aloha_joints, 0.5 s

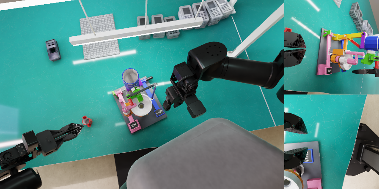R joints -68 -46 86 -107 15 -41 81, 283 -114 114, -23 8 -97, -18 98 12, 32. L joints 31 23 36 -121 2 11 -89, 275 300 152, 31 -77 -56, -93 -38 0, 0. Camera 168 51 861, 27 -6 -96, -21 -98 0
[0.540, 0.404, 0.635, -2.104, 0.039, 0.200, -1.549, 0.00, -1.180, -0.804, 1.503, -1.861, 0.269, -0.718, 1.421, 0.34]

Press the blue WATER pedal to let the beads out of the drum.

[0.540, 0.404, 0.635, -2.104, 0.039, 0.200, -1.549, 0.00, -1.194, -0.641, 1.553, -2.046, 0.569, -0.734, 1.493, 0.34]
